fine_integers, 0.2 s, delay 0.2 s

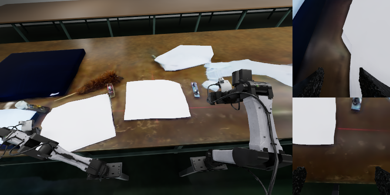R 280 -368 316, 47 2 -88, 1 -100 -2, 94. L 289 899 47, 59 30 -75, 24 -95 -18, 51. Camera -97 47 857, 62 -1 -78, -6 -100 -3
27989,-36775,31630,-30307,-99,-7554,9400,28904,89925,4719,-27059,-2487,-9590,5112

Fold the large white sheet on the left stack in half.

27988,-36774,31633,-30306,-99,-7555,9400,28650,89657,2040,-27533,-2806,-9814,4994
